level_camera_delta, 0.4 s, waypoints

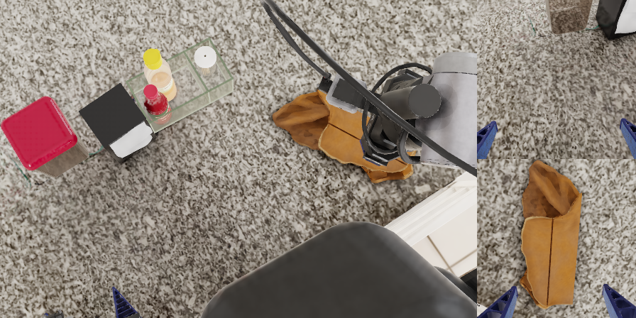R 201 963 246, -19 96 22, 40 -13 91, 70. L -232 1001 -28, -29 60 75, 93 0 36, 103. Camera 1146, 0 98 19, 100 0 0

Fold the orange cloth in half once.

done
